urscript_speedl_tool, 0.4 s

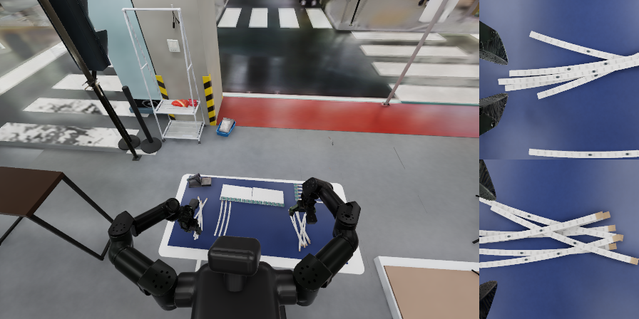R 357 1248 579, 0 100 0, -100 0 -4, 95. L -298 1260 483, 0 100 0, 98 0 -21, 39. Camera 1308, -1 76 65, 100 2 0

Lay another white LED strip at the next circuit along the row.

speedl(in_tool([0.000, 0.000, 0.000, 0.00, 0.00, 0.00]), a=5) # right
rq_move(1) # right
speedl(in_tool([-0.016, 0.005, -0.001, 0.00, -0.01, -0.06]), a=5) # left
rq_move(147) # left
